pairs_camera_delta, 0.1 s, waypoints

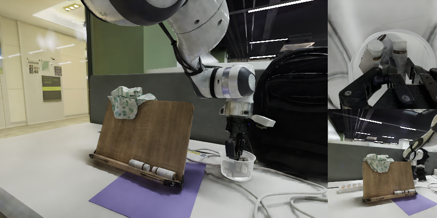R 241 194 557, -10 99 -3, -66 -9 -75, 23. Camera 298, 2 -99 -12

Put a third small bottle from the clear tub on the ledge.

position x=-1 y=-30 z=+1 rotation rx=+0.4 ry=+0.1 rz=-0.1 grip=-23
